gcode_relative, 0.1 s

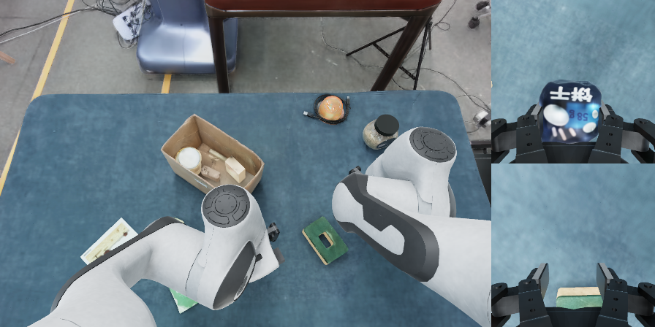R 466 -309 111, 0 0 -100, -85 -53 0, 46. L 346 -41 112, -6 -14 -99, -46 88 -10, 46. Camera 247 -25 866, 39 1 -92, 1 -100 0

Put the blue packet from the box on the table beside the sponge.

T1 G91 G1 X0.0 Y0.0 Z0.0 A0.0 B0.0 C0.0 S46.7
T2 G91 G1 X-1.0 Y-0.8 Z-10.3 A0.0 B-0.2 C0.0 S12.7
